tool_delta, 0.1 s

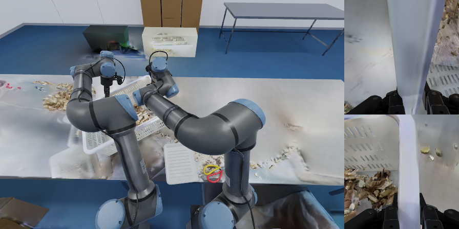R -102 650 790, -15 86 48, 91 -8 42, 25. L -459 730 766, -23 94 -26, 38 -16 -91, 25. Camera 923, 1 76 65, 100 -1 0

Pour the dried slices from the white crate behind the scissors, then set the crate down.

R512515495499501497475 L511496493500502499476
